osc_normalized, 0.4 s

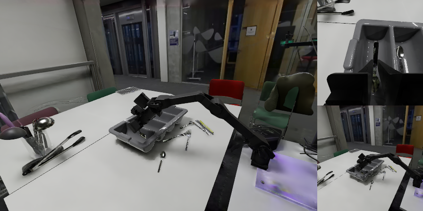R 611 180 154, 70 3 -71, 6 -100 2, 6. Camera 75 676 593, 55 -73 -40, -82 -58 -5

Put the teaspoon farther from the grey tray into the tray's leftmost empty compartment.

[0.030, -0.002, -0.356, -0.011, 0.105, -0.009, 1.00]
